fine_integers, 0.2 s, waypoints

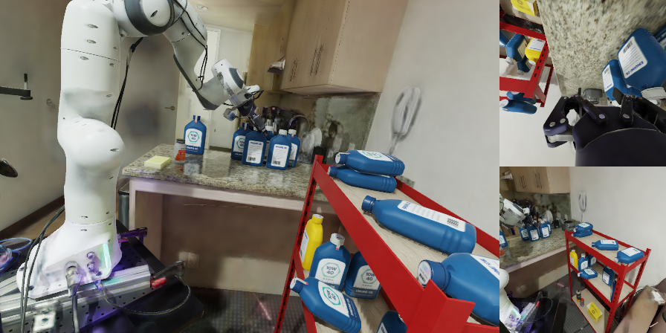R 684 4 192, 57 -39 -73, 57 82 0, 74. Camera -196 -661 342, 75 61 -27, 66 -74 15
68433,426,19221,7122,22976,-2815,7366

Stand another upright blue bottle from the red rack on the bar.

64959,-2780,18511,7414,22727,-3040,7359
